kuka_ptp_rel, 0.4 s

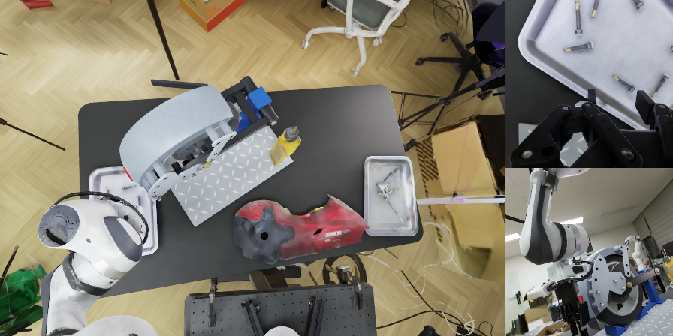R joints 50 35 -10 -110 9 146 91, 483 411 110, 3 -1 -100, 83 56 2, 49. Camera 461 135 904, 15 -15 -98, -13 -98 13

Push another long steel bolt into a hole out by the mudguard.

PTP_REL {A1 -0.24, A2 7.36, A3 -1.75, A4 12.53, A5 3.00, A6 -5.88, A7 10.62}
